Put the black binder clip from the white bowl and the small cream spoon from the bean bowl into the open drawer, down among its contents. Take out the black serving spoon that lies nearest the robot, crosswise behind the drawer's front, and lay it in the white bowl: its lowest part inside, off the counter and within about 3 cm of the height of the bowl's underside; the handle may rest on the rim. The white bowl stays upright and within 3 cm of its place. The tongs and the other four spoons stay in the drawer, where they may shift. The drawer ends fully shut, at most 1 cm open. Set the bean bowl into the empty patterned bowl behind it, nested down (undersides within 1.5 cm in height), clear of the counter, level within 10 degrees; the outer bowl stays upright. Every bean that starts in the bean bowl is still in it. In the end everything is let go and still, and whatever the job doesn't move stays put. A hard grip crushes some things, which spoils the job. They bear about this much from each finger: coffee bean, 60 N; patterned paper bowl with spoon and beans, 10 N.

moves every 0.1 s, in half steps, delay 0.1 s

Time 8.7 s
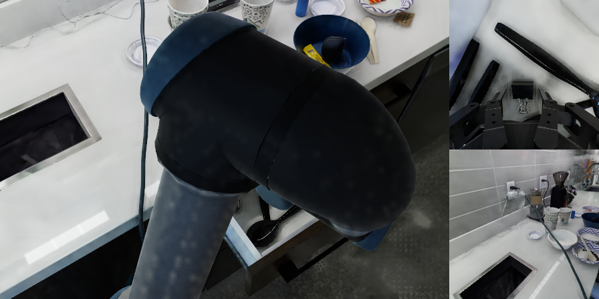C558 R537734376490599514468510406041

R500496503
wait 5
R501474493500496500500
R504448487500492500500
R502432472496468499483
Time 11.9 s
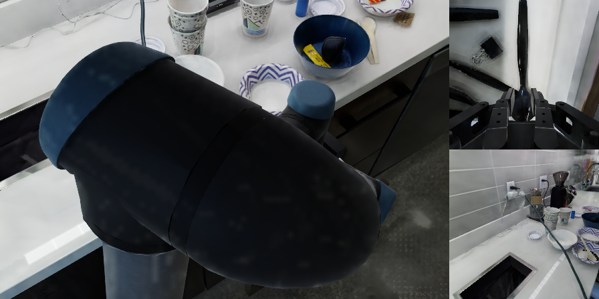C558 R534721358496599488562493422024

R497600486
R497588489
R498560493
R500538494
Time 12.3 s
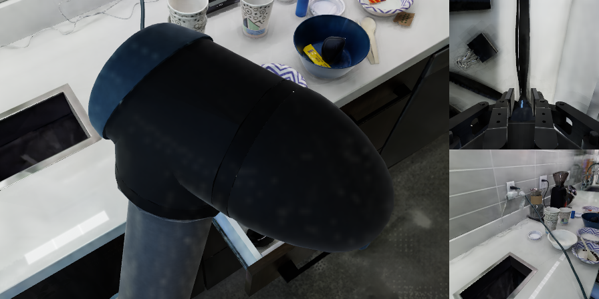C558 R534733356496599488562493422024

R500520497
R501512499
R501506499500502500476
R501504499500502500476
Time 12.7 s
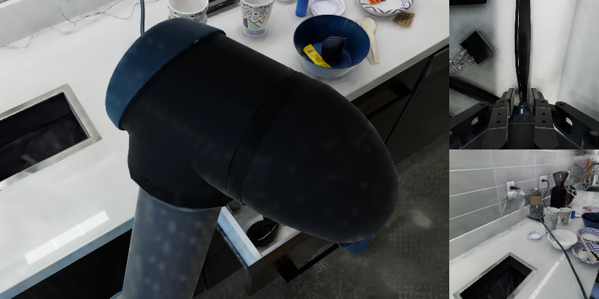C558 R533736356496599488562493422024

R501502499500502500476
hold
R501494499500500500481
R500494500500500500481
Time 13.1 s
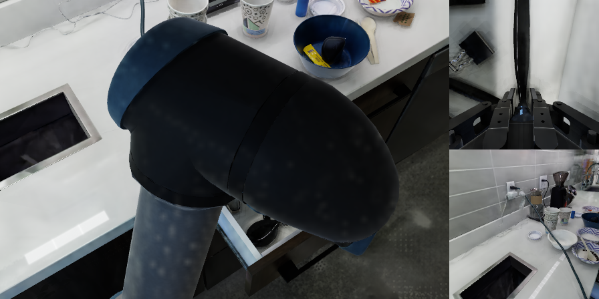C558 R534736356496599488561493421019

R500494500500500500481
R500494500
R500496500
R500496500
R500496500
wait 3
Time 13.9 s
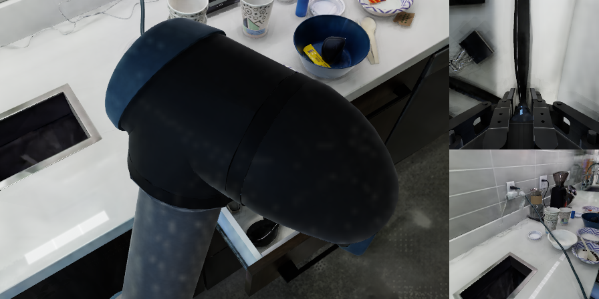C558 R533735356496599488561493421019

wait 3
R500474506
R502448510
R501398517
R500356524
R497320527
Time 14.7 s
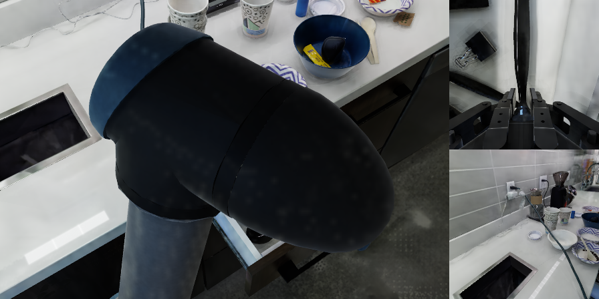C558 R534728357496599487561492421019

R494298530
R482290546504500498490
R471290561508500497490
R452310594517498494490
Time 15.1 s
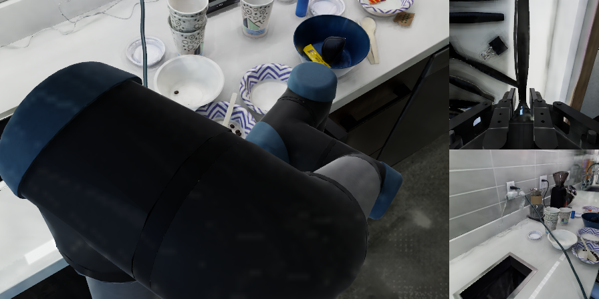C558 R532704361496599488561493421019

R436330620522498491490
R418364648529498489490
R405392668532496486490
R396418681536496484490
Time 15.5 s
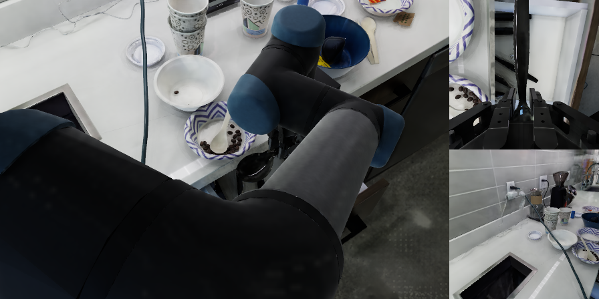C558 R526687373500600496562497421019

R390436690539496484490
R386446694539496484490
R386452697540496483490
R386458694540496483490
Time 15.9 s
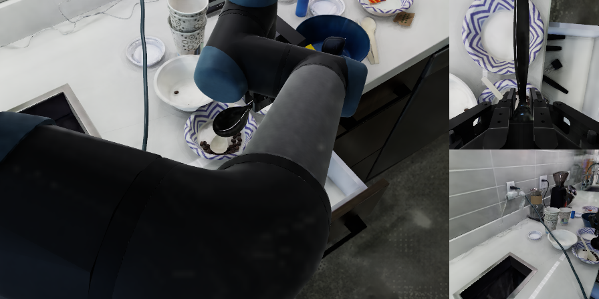C558 R512678398507599513563505423019

R386464692540496483490
R399486660539496484490
R411508630539496484490
R430542582535496486490
